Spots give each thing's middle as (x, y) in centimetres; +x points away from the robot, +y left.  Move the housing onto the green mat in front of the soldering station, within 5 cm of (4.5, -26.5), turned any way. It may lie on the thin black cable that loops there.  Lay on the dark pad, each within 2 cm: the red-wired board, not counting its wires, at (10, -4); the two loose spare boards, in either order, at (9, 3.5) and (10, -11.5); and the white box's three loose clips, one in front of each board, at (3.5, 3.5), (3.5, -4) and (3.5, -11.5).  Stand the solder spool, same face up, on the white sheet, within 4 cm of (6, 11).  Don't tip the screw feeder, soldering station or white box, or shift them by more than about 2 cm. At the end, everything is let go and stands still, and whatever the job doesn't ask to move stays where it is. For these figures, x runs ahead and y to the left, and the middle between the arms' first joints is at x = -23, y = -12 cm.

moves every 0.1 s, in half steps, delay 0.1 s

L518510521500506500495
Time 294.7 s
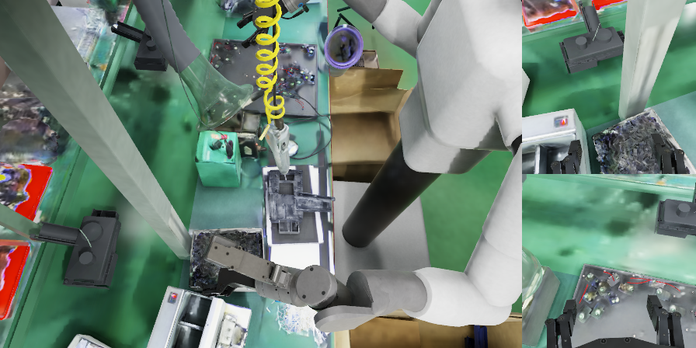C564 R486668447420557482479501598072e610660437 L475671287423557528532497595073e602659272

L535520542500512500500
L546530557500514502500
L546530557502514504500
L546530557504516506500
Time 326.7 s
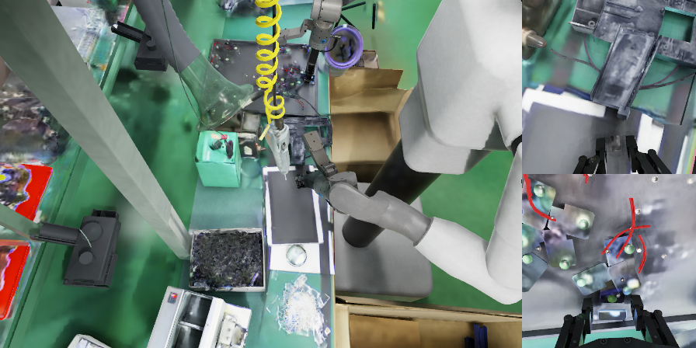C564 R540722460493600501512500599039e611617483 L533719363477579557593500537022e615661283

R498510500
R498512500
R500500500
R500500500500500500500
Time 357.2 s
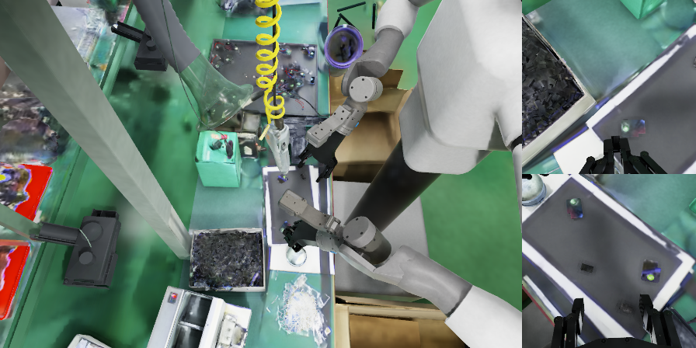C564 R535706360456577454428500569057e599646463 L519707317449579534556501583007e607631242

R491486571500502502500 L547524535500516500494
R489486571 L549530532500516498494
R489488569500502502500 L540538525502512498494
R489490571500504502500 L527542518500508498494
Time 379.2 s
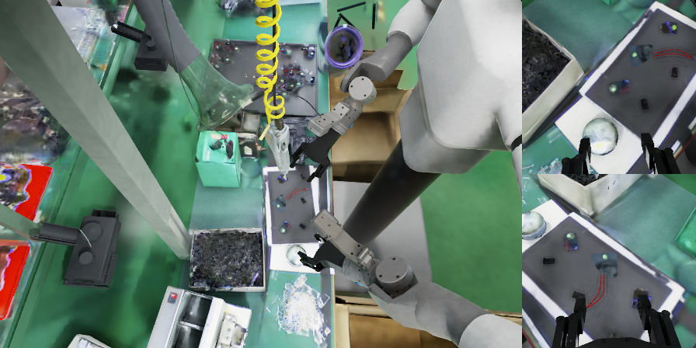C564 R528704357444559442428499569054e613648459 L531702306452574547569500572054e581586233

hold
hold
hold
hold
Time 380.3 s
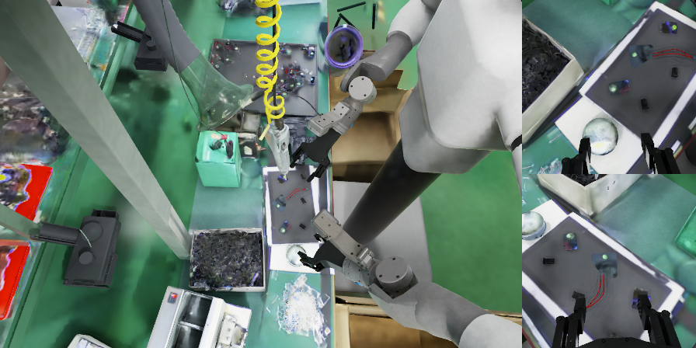C564 R528704357444559442428499569054e613649459 L531702306452574547569500572054e581586233

done
